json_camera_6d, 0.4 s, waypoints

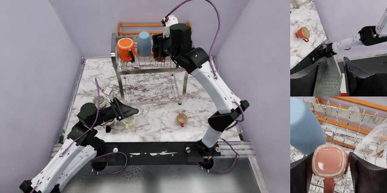R 71 -246 663, -34 -60 72, 93 -32 17, 61. L -49 65 617, 88 -39 28, 20 -23 -95, 37. Camera 855, 0 -49 -87
{"right": {"position": [0.071, -0.246, 0.663], "rotation": [-0.124, -0.730, -0.672, 0.931, -0.319, 0.175], "gripper": 0.061}, "left": {"position": [-0.049, 0.065, 0.617], "rotation": [-0.433, -0.893, 0.120, 0.204, -0.227, -0.952], "gripper": 0.037}}

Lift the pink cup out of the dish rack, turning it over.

{"right": {"position": [0.081, -0.299, 0.586], "rotation": [0.083, -0.621, -0.780, 0.880, -0.321, 0.349], "gripper": 0.021}, "left": {"position": [-0.044, 0.048, 0.590], "rotation": [-0.414, -0.910, 0.005, 0.170, -0.083, -0.982], "gripper": 0.036}}
